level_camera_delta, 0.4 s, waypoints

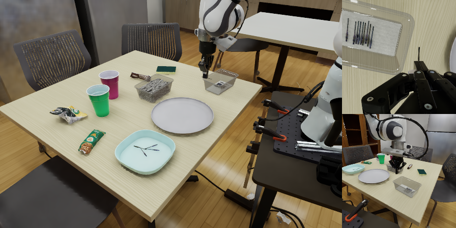R 158 483 995, 1 100 -1, -50 0 -87, 3. Camera 583, 0 58 82, 100 1 0

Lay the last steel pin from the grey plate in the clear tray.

R560490550501517501497
